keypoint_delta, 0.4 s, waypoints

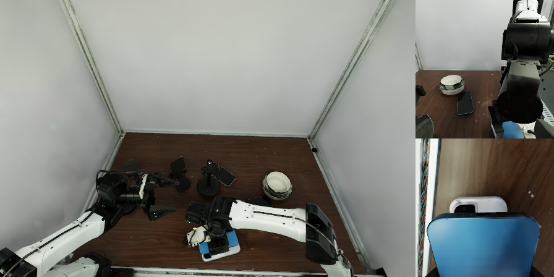R 37 794 245, -4 100 0, -24 -1 97, 71. L -98 604 320, 100 0 -1, -1 -1 -100, 88. Camera 876, 1 72 69, 100 -2 0

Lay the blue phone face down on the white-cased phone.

R506500498506498510513502483 L501503503498500493500502502
